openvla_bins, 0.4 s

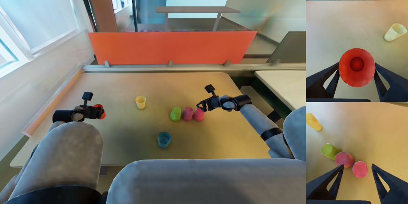R 320 13 755, -39 8 92, 86 -32 39, 75. L -342 53 713, 15 -3 99, 99 8 -15, 75. Base. Camera 683, 0 -70 -72

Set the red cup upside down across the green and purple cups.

111 104 95 122 97 165 215 170 102 100 148 172 101 198 128 128 128
